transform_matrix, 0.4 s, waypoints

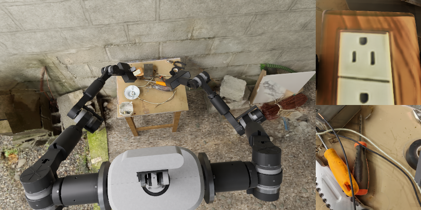R 663 -135 117, 61 38 -70, 53 -85 0, 74. L 759 90 31, 33 -60 -73, -91 -41 -8, 69. Camera -30 -16 1351, 37 -2 -93, -8 -100 -1
right matrix: 0.591 0.531 0.607 0.663 0.371 -0.847 0.380 -0.135 0.716 0.000 -0.698 0.117; gripper: 0.074
left matrix: 0.252 -0.908 0.334 0.759 -0.690 -0.411 -0.596 0.090 0.679 -0.080 -0.730 0.031; gripper: 0.069

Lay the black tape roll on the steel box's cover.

right matrix: 0.664 0.283 0.692 0.710 0.197 -0.959 0.203 -0.202 0.721 0.002 -0.693 0.108; gripper: 0.078
left matrix: 0.259 -0.906 0.333 0.758 -0.689 -0.415 -0.594 0.091 0.677 -0.076 -0.732 0.029; gripper: 0.055
